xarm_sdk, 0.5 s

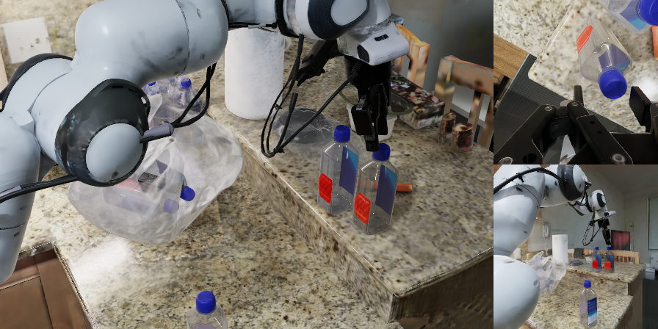R 729 45 323, 15 -16 -98, 84 54 4, 51. Camera 60 -622 886, 43 71 -56, 86 -52 0
arm.set_servo_cartesian([728.6, 44.8, 322.8, 177.7, 12.3, 122.2])
arm.set_gripper_position(493)

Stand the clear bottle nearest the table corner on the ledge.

arm.set_servo_cartesian([635.4, 33.5, 326.7, 179.6, 11.4, 120.2])
arm.set_gripper_position(573)
